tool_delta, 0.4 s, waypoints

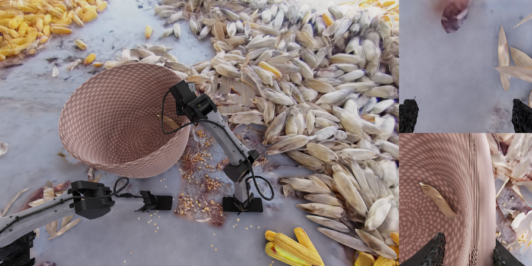R -70 603 499, -16 71 69, 99 8 15, 35. L -611 712 -56, -25 96 -14, -48 1 88, 78. Camera 954, -2 86 51, 100 2 0

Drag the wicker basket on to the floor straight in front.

R500504502498500501465 L500500500500500500501
